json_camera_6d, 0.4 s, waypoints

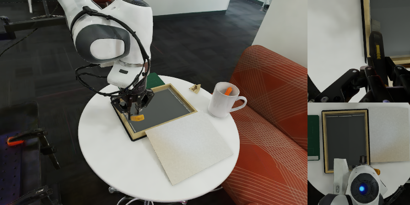R -70 40 634, -9 74 67, 91 -21 36, 25. Camera 551, 9 -74 -67
{"arm": {"position": [-0.070, 0.040, 0.634], "rotation": [-0.408, -0.640, 0.651, 0.908, -0.211, 0.361], "gripper": 0.025}}

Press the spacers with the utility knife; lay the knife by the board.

{"arm": {"position": [-0.052, 0.055, 0.601], "rotation": [-0.253, -0.668, 0.700, 0.963, -0.104, 0.249], "gripper": 0.001}}
